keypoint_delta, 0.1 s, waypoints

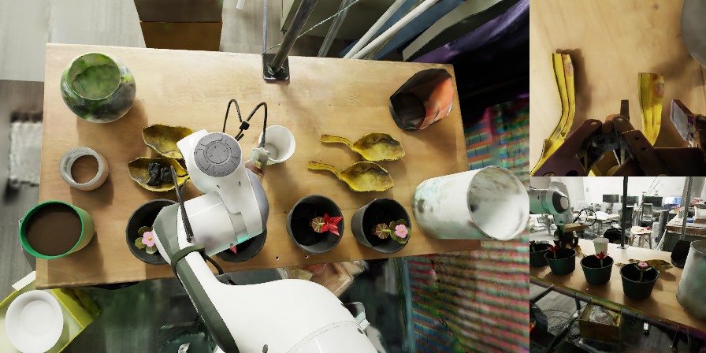R 29 803 102, 1 100 -2, -25 -2 -97, 42. Camera 842, 20 97 16, 98 -21 0

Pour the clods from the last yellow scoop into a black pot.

R498506504496499500498501509
